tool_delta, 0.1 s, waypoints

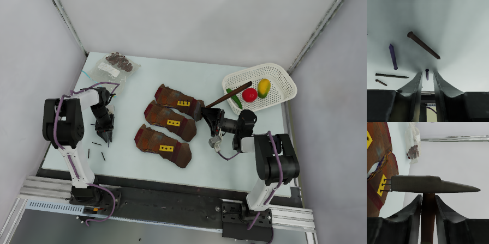R 100 791 457, -96 4 27, -4 -100 2, 20. L -333 944 396, 3 97 -24, 99 0 12, 17. Camera 955, 2 89 46, 100 -2 0

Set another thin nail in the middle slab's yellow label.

R501499500500500500480 L500500500500500500501
